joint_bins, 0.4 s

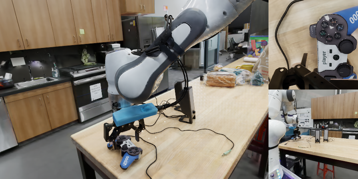R joints 17 22 14 -111 -7 134 42, 536 315 38, 0 1 -100, 12 99 1, 88. Camera 66 550 413, 81 -50 -30, -54 -84 -8

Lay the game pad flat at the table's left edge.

128 113 128 137 134 105 124 254
